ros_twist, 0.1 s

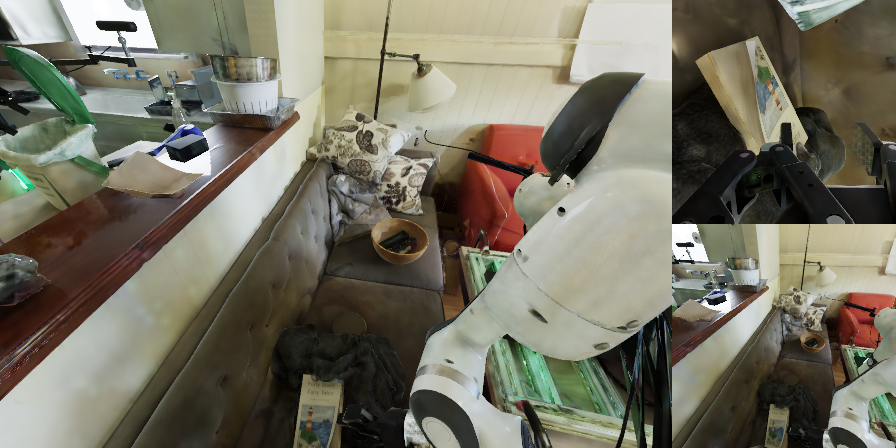R 401 328 279, 72 -11 -69, 68 -13 73, 48. Camera 397 518 980, 16 -77 -62, -98 -21 1

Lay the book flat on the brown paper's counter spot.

twist: {linear: {x: -0.010, y: 0.021, z: 0.003}, angular: {x: -0.04, y: -0.02, z: 0.12}}
gripper: {position: 0.048}
